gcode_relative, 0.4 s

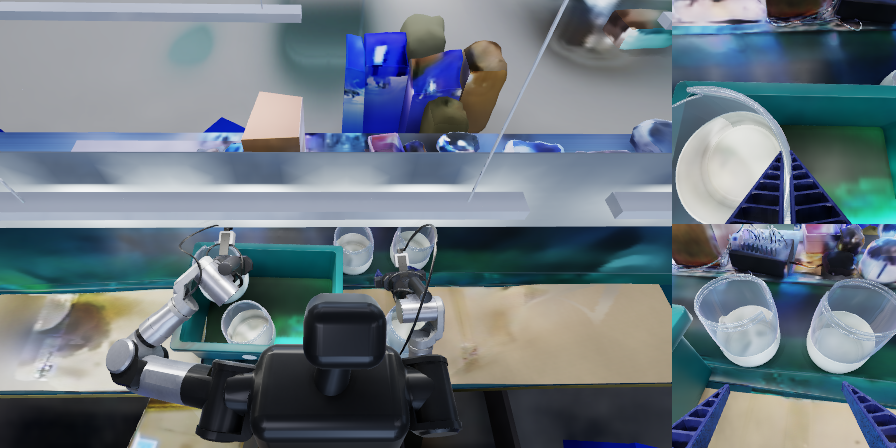R 441 -223 239, 81 12 -57, 15 -99 1, 103. L 438 289 310, 66 -2 -75, 0 -100 2, 7. Camera -177 6 1416, 56 -2 -82, -2 -100 2

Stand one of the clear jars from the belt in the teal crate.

T2 G91 G1 X0.3 Y0.5 Z-58.9 A0.0 B0.0 C0.0 S0.0
